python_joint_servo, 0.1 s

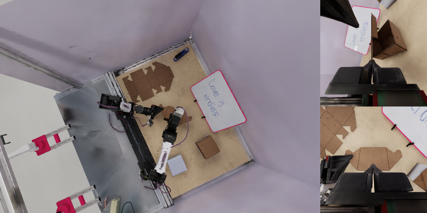R joints 45 106 96 -36 2 2, 351 34 187, 50 45 -74, 66 -75 0, 0. L joints -36 83 7 68 0 60, 295 124 111, 80 -58 -15, -41 -34 -85, 2. Camera 236 43 1490, 4 8 -100, 89 -45 0
right.servo_j([0.779, 1.857, 1.670, -0.628, 0.043, 0.033])
right.gripper.move(0.000)
left.servo_j([-0.636, 1.445, 0.116, 1.189, -0.008, 1.046])
left.gripper.move(0.002)

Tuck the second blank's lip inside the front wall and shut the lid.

right.servo_j([0.779, 1.857, 1.670, -0.628, 0.043, 0.031])
left.gripper.move(0.018)
